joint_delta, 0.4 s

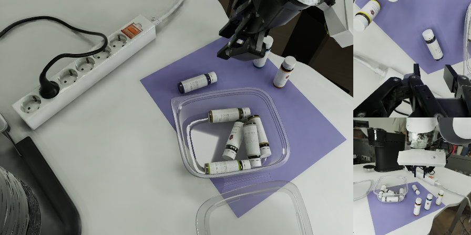R joints 59 19 -60 -152 -44 173 91, 453 -53 127, 21 -37 -90, 73 67 -10, 39. Camera 756 163 555, -30 -34 -89, -75 66 0

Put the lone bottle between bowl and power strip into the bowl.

R104429844505741525095499
